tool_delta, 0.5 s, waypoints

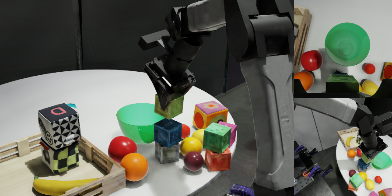R 62 403 874, -36 85 38, 70 -3 72, 47. Camera 570, 0 41 91, 100 0 0

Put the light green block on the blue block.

R493495512503496501493
